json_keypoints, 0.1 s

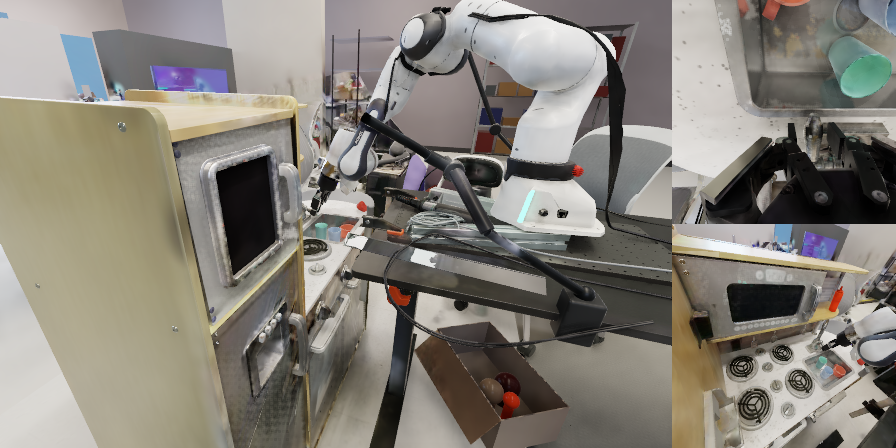R 662 -197 32, 39 4 -92, -8 100 1, 38. Camera 148 819 469, 35 -85 -40, -92 -39 0
{"arm": {"points": [615.8, -202.1, 142.3, 664.4, -226.1, 31.4, 659.7, -168.0, 32.1]}}

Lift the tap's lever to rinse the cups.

{"arm": {"points": [617.8, -199.2, 139.0, 666.7, -223.9, 28.4, 661.5, -166.2, 28.3]}}
